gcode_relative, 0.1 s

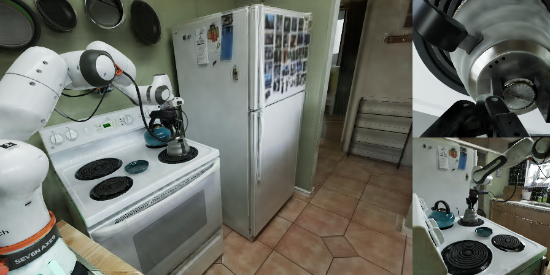R 764 164 135, 18 2 -98, -11 99 0, 34. Camera -77 -600 545, 78 51 -37, 52 -85 -8

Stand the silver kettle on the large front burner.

G91 G1 X-0.2 Y0.2 Z0.5 A0.0 B0.0 C0.0 S0.3
